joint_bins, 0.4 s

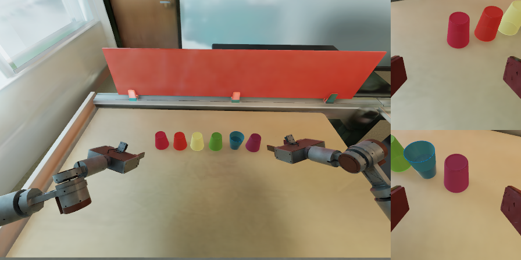R joints 122 -49 -114 -100 45 62 8, 564 -358 177, 71 27 -65, 34 -94 -1, 79. L joints -104 -55 156 -123 14 65 -59, 527 265 176, 72 -26 -64, -34 -94 0, 84. Torso joints 82. Base. Camera 61 2 812, 68 0 -73, 0 -100 0

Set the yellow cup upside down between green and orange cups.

127 130 129 128 129 128 128 236 128 128 128 128 128 128 128 255 128 128 128 128
